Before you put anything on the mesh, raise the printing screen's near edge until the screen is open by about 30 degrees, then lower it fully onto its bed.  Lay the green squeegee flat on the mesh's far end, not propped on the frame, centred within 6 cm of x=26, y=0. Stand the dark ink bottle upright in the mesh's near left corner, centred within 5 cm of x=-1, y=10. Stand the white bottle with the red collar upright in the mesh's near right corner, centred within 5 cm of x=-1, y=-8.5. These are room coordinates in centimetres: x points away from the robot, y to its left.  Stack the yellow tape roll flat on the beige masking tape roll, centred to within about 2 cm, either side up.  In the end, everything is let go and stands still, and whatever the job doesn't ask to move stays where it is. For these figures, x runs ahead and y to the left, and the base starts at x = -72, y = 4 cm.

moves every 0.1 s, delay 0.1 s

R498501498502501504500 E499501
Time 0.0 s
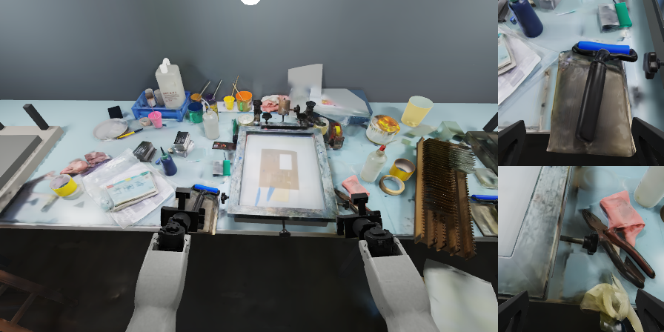C548 R581687364508564576599486502089e574653214 L440683368492561579599514499089e447653217 E500549

R498504495502503508500
R492506489505506517500 L498499501
R488509484508509523500
R484513480509510527500
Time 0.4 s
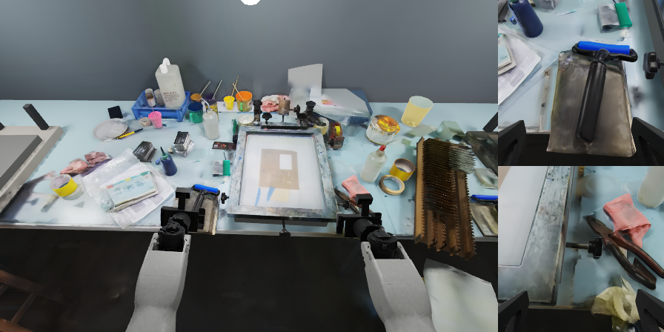C548 R580686364503559581600501496089e569654212 L440683368492561579599514499089e447653217 E500549

R481515481508509528500
R482513484509510528500e473497481
R483512486509510528500e480497483
R490514486509510527500
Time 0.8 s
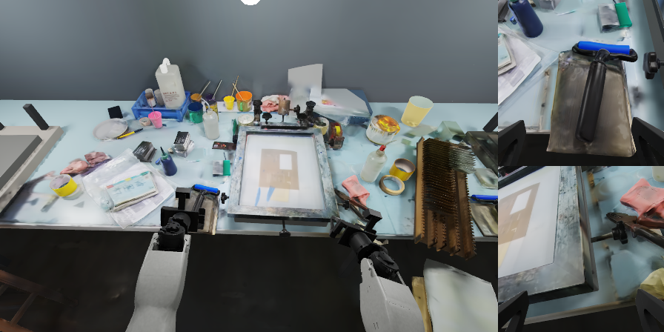C548 R572688359492544589590542487089e554653204 L440683368492561579599514499089e447653217 E500549

R491515488508510527500
R485514491508510528494e483497492
R483512493509510528494e491497492
R485513494509509526490
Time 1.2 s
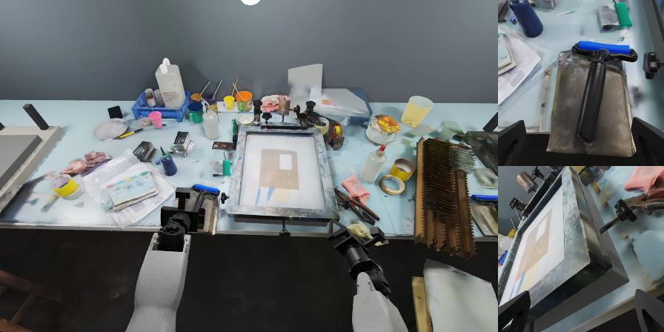C548 R567690356490527596564576485085e547651201 L440683368492561579599514499089e447653217 E500549

R498512495504506515494e498499497 Le500500500
R494512497504507516500e499500499
R495505499504503510494e509501497 Le500500500
R495509498505506515494
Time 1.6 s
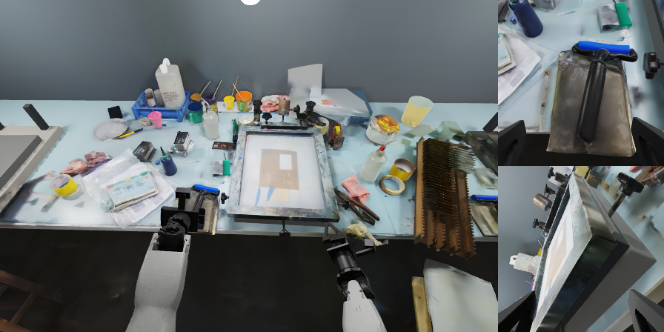C548 R563693355493516599541591489075e546651200 L440683368492561579599514499089e447653217 E500549

R498508498504504511500e505501500 Le500500500
R491511500505506516500e501501503
R491510502507506519495
R498507502504505513495e502501505 Le500500500
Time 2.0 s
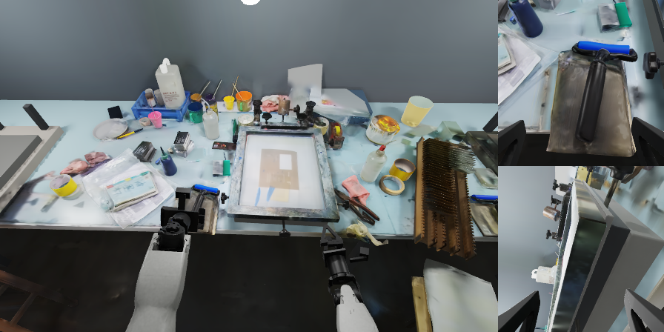C548 R560696354497506600520598494070e546651200 L440683368492561579599514499089e447653217 E500549

R494507503503505513500e503501505
R497504502504504511500
R501507501503504508500
R501505500501502504500e508502501
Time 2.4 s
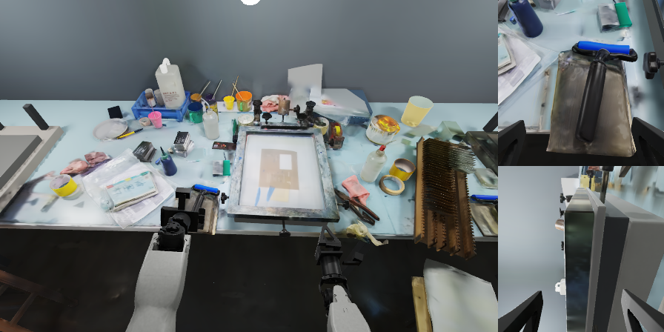C548 R558697355503500600503600500066e545651203 L440683368492561579599514499089e447653217 E500549

R499502500e511502499
R503502499
R507503498
R505503499
